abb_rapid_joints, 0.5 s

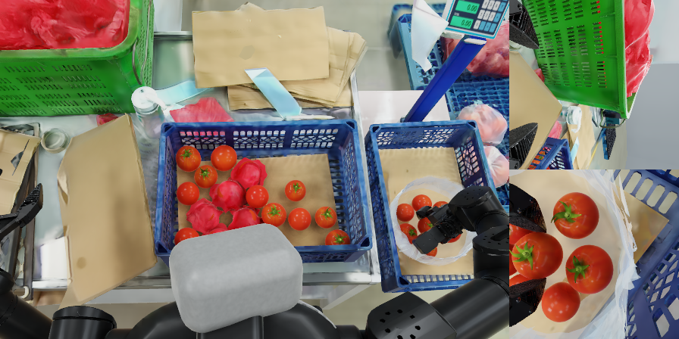R joints -58 -61 108 -47 26 -30 17, 364 -568 72, 17 -1 -99, 81 58 13, 60. L joints 0 10 60 -137 -10 57 -88, 377 455 509, 90 -34 -26, -35 -94 1, 92. Camera 12 -26 1397, 38 -1 -92, -2 -100 1
T_ROB_R: MoveAbsJ [-58.2,-60.9,107.8,-46.7,26.1,-29.8,17.4], vmax, fine, tool0;
T_ROB_R: g_MoveTo 60.3;
T_ROB_L: MoveAbsJ [0.4,10.5,59.8,-137.2,-9.8,57.3,-88.2], vmax, fine, tool0;
T_ROB_L: g_MoveTo 92.4;

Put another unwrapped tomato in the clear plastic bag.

T_ROB_R: MoveAbsJ [-55.8,-55.5,108.3,-37.5,25.4,-32.5,14.3], vmax, fine, tool0;
T_ROB_R: g_MoveTo 57.0;
